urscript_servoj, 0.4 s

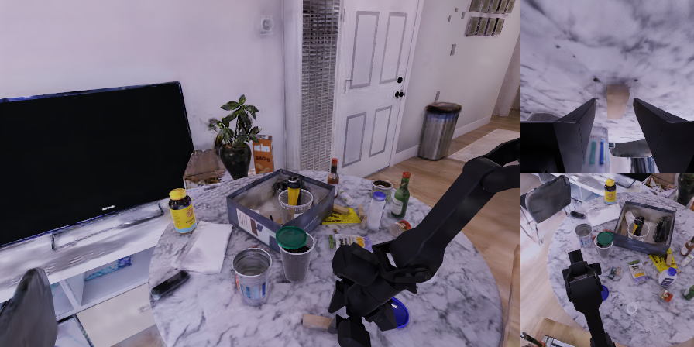R joints 38 120 53 8 5 -175, 345 249 26, 45 24 -86, -51 86 -2, 45. Camera 171 609 582, 66 -62 -43, -70 -71 -5
servoj([0.6612, 2.0947, 0.9176, 0.1439, 0.0871, -3.0477])
rq_move(122)

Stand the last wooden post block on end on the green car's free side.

servoj([0.6489, 2.1162, 0.8393, 0.3125, 0.0551, -3.0627])
